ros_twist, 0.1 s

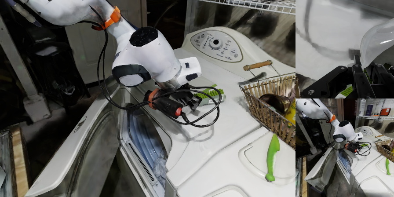R 690 -210 22, 52 -8 -85, -12 98 -16, 11. Camera 285 -541 450, 44 67 -61, 82 -57 -3

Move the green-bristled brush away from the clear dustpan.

twist: {linear: {x: 0.001, y: -0.002, z: 0.005}, angular: {x: 0.00, y: 0.00, z: 0.00}}
gripper: {position: 0.000}
